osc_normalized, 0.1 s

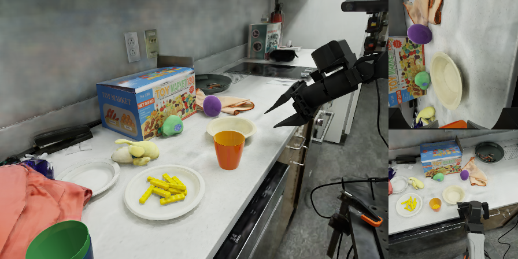R 419 -165 95, 76 -22 -61, -60 10 -79, 42. Camera 369 464 373, 37 -81 -45, -92 -39 -4

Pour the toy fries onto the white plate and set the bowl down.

done
